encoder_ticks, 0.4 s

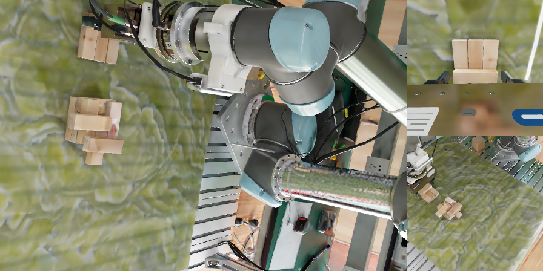R joints -26 -76 101 -116 -89 -115, 547 -139 29, -1 0 -100, 100 0 -1, 88. Camera 1069 -63 640, -80 10 -59, -59 -17 79
1754,1184,3194,731,1036,744,88

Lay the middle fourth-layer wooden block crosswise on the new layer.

1757,1174,3176,761,1038,751,90
